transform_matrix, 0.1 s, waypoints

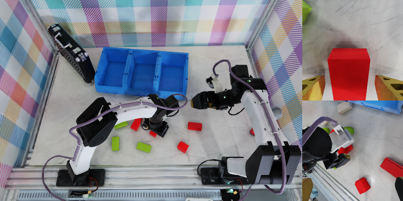R 242 -198 199, 18 66 -73, 29 -74 -60, 95. L 207 -14 18, -1 2 -100, -53 -85 -1, 57. Camera -165 -12 950, 50 1 -87, -1 -100 -2
right matrix: 0.940 0.292 0.179 0.242 0.105 -0.744 0.660 -0.198 0.326 -0.602 -0.729 0.199; gripper: 0.095
left matrix: 0.846 -0.533 -0.008 0.207 -0.533 -0.846 0.016 -0.014 -0.016 -0.009 -1.000 0.018; gripper: 0.057

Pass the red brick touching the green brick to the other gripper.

right matrix: 0.940 0.289 0.182 0.242 0.101 -0.744 0.660 -0.199 0.326 -0.602 -0.729 0.199
left matrix: 0.842 -0.540 0.002 0.210 -0.540 -0.842 0.004 -0.017 0.000 -0.004 -1.000 0.019
